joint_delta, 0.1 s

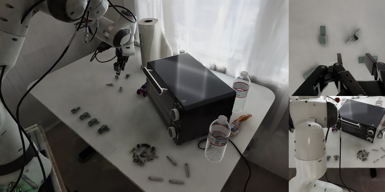R joints 6 40 27 -105 1 142 81, 524 385 71, -16 29 -95, 81 58 4, 46. Camera 190 -541 647, 35 70 -62, 86 -51 -9

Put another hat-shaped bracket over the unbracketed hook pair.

R564580453639454433540499
